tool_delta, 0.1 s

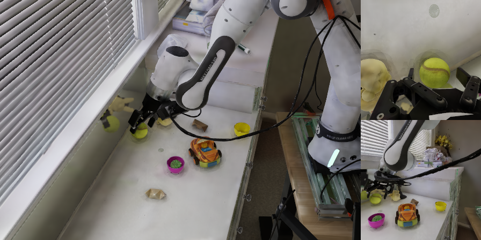R -142 920 1045, -39 92 -3, -63 -29 -72, 88. Camera 959, 0 64 77, 100 0 0

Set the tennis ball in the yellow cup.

R496500508500498499501
